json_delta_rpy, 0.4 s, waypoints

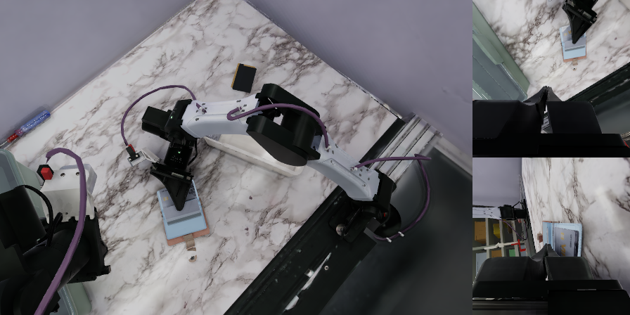R 336 18 29, -36 86 -36, 38 -22 -90, 0. L 320 152 243, 32 -26 -91, -64 -77 -1, 0. Camera 149 3 752, 21 -22 -95, -72 -69 0

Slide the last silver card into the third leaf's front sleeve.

{"right": {"position": {"x": -17.4, "y": 11.4, "z": 1.1}, "rotation": {"roll": -1.3, "pitch": -1.9, "yaw": 1.3}}}
